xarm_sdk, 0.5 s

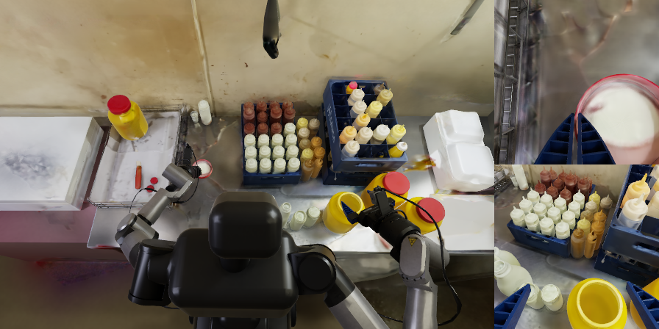R 243 -421 401, 76 29 -59, 38 -92 3, 102. L 524 246 81, 57 0 -82, -1 -100 -1, 4. Camera -106 -34 1343, 46 0 -89, 0 -100 0
right.set_servo_cartesian([243.5, -421.3, 401.2, 176.6, -54.0, 25.0])
right.set_gripper_position(850)
left.set_servo_cartesian([523.7, 246.3, 80.8, -179.5, -34.9, -0.7])
left.set_gripper_position(30)

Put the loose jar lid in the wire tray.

left.set_servo_cartesian([524.2, 249.1, 101.9, -179.8, -35.6, 1.5])
left.set_gripper_position(0)
